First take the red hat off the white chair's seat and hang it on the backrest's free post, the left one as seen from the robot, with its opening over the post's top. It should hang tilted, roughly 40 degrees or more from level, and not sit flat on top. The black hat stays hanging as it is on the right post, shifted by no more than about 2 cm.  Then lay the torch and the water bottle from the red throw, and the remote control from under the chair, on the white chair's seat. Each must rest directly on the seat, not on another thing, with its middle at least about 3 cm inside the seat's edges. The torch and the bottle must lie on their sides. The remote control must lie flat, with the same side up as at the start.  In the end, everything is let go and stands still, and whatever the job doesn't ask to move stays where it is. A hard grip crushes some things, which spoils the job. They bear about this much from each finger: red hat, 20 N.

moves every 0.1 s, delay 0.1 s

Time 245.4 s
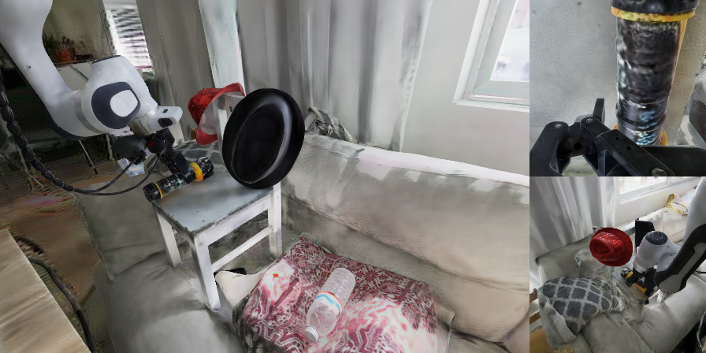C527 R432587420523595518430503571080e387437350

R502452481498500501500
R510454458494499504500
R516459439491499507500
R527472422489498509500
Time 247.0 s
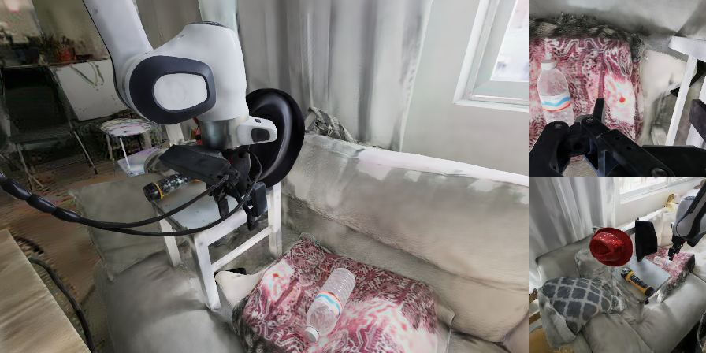C527 R481584356501600498423502564080e429424323

R566545479507493502500
R566546483508494498500
R565547485508495494500
R558544487507496491500
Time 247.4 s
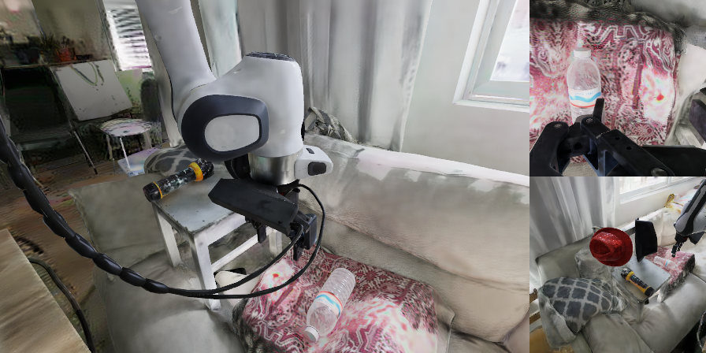C527 R502594347501600504419498559080e446435317

R551541488506497490500
R541535490505498489500
R535529490504499489500
R522519495502499493500
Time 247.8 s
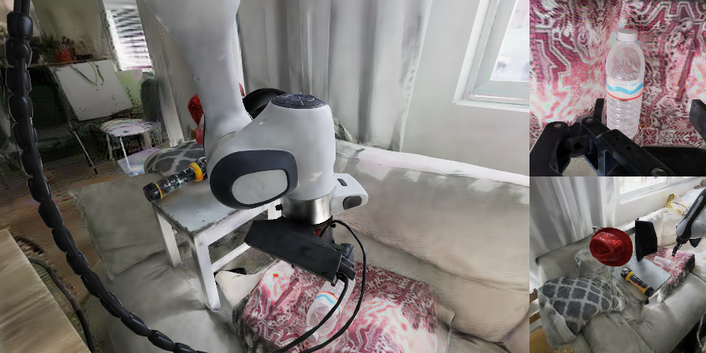C527 R519606341513599510419505558080e458447312

R512512498501498496500
R505505502
R502501503
hold
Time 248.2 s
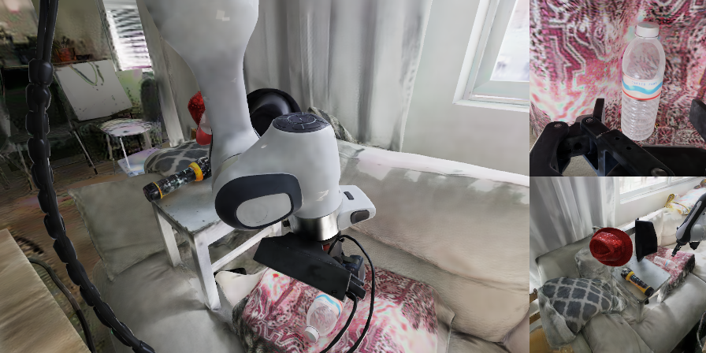C527 R522609340516598511419507559080e461452311

hold
hold
R499501499
R499501499
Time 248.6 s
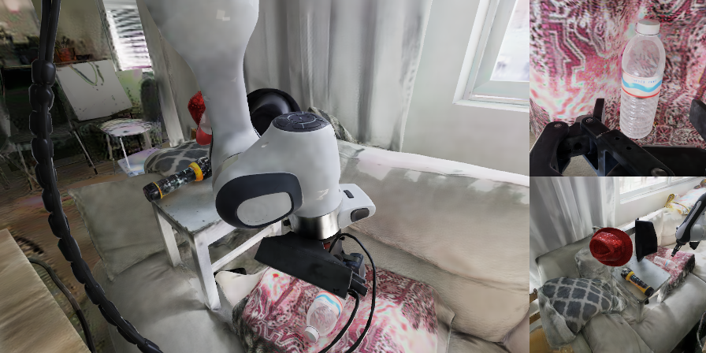C527 R522609341516598511418507557080e461452311

hold
hold
hold
hold
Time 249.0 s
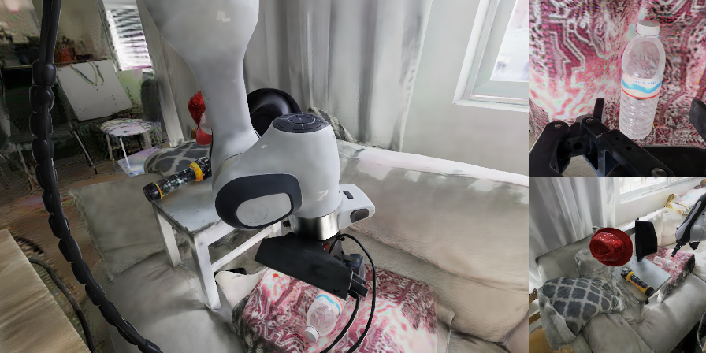C527 R522609341516598511418507556080e461452311

hold
hold
R502510505501501501500
R505519511501501502500
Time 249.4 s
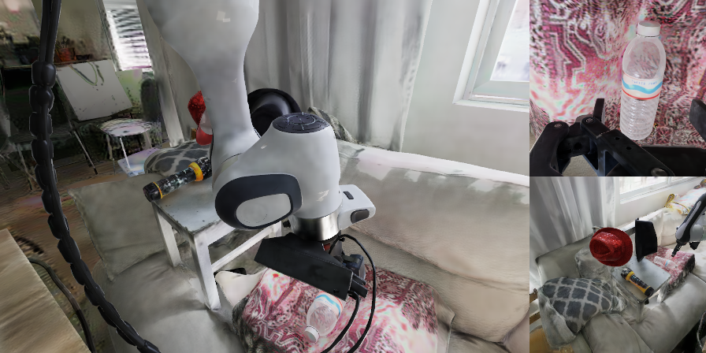C527 R522609341516598511418507557080e461453311

R509532516502501503500
R512542520502501504500
R513550521502501504500
R514553521502501504500
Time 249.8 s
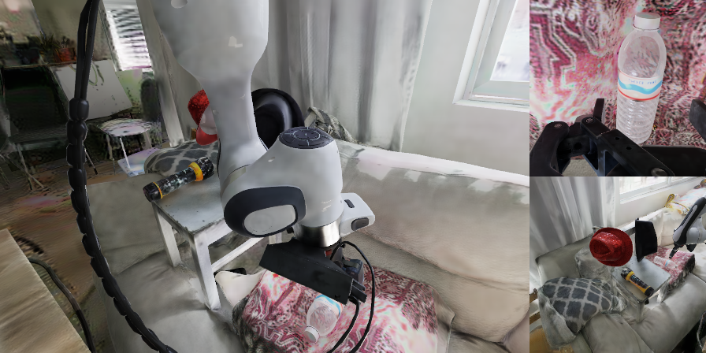C527 R523616345515598513418505557080e463459312

R513551518502501504500
R512548516502501504500
R510541513501501503500
R509535510
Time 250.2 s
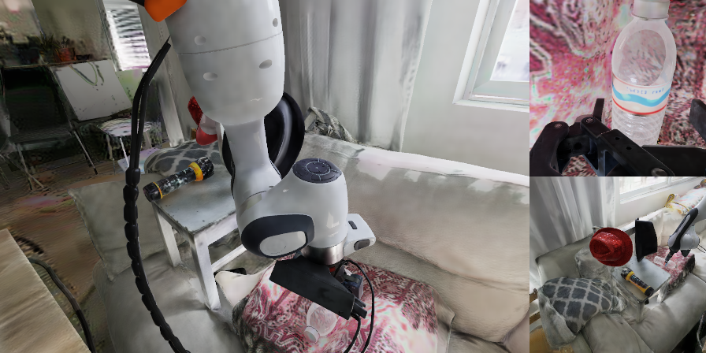C527 R525630349512598515418502557080e466473314

R507528507
R506522506
R504514505
R503508504
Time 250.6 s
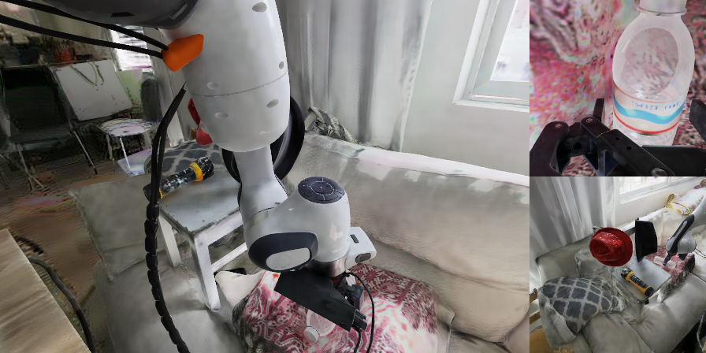C527 R527638350512598515419501558080e467481314

R501504504
R500502503
R499502502
R499502501
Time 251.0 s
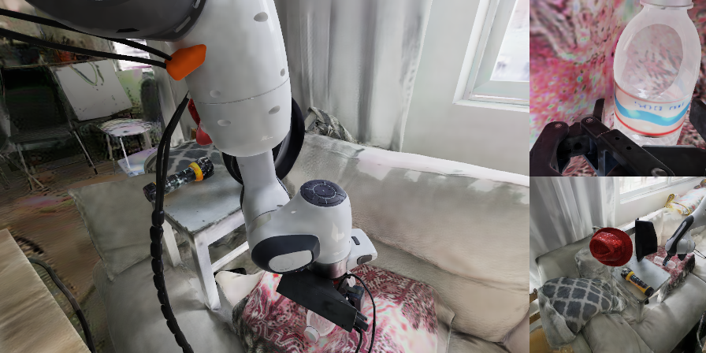C527 R528639351512598516419501558080e467483314

hold
hold
hold
hold
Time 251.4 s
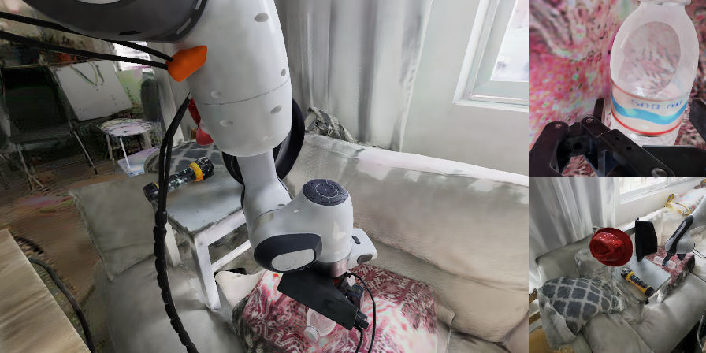C527 R527639352511598516418500558080e467483314

R501500498
R501499498
R501499498
hold
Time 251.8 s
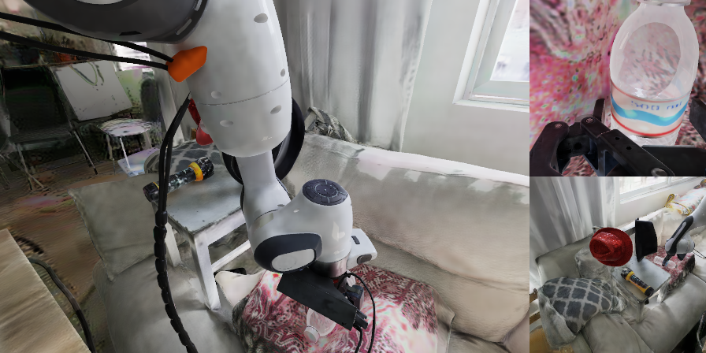C527 R527639352511598515418500558080e467483315

hold
hold
R500499499500500500460
R500499499500500500460
R500500499500500500460
